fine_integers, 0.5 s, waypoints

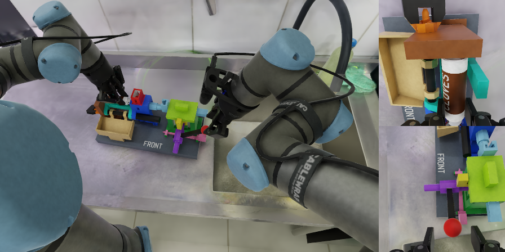R 390 5 452, 4 41 -91, 99 -11 0, 48. L 502 292 389, -3 -24 -97, 99 -11 0, 25. Camera 73 10 1020, 47 8 -88, 9 -100 -4
39003,516,45162,-20972,-18811,-4536,4778,50169,29168,38918,22058,19821,-2723,2518

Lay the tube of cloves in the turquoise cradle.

38997,527,45169,-20975,-18818,-4539,4800,50132,29154,38416,22049,19819,-2751,16
